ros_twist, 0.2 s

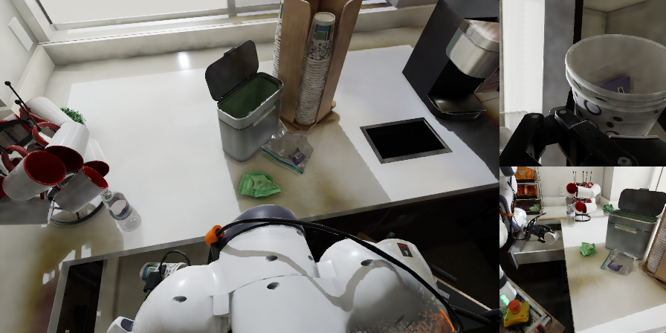R 513 210 -49, 53 -72 -44, -37 27 -89, 77. Camera 183 229 789, 36 -47 -81, -81 -59 -1

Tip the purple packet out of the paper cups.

twist: {linear: {x: -0.001, y: 0.000, z: -0.114}, angular: {x: 0.43, y: -0.53, z: -0.32}}
gripper: {position: 0.077}
